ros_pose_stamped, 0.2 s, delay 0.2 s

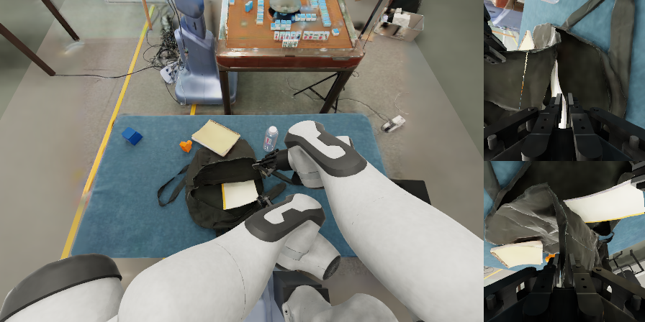R 500 -71 203, 13 73 -67, -85 43 30, 10. L 370 -83 158, 61 43 -66, -54 -38 -75, 6. Camera 225 -18 890, 39 1 -92, 0 -100 -1
right_pose: {position: {x: 0.5003, y: -0.0714, z: 0.2029}, orientation: {x: -0.426, y: 0.809, z: 0.319, w: 0.250}}
right_gripper: {position: 0.0103}
left_pose: {position: {x: 0.3703, y: -0.0830, z: 0.1582}, orientation: {x: -0.809, y: 0.420, z: -0.191, w: 0.364}}
left_gripper: {position: 0.0064}

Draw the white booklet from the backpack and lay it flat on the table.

right_pose: {position: {x: 0.5006, y: -0.0714, z: 0.2032}, orientation: {x: -0.426, y: 0.809, z: 0.319, w: 0.250}}
right_gripper: {position: 0.0004}
left_pose: {position: {x: 0.3605, y: -0.0651, z: 0.1936}, orientation: {x: -0.809, y: 0.431, z: -0.186, w: 0.353}}
left_gripper: {position: 0.0004}
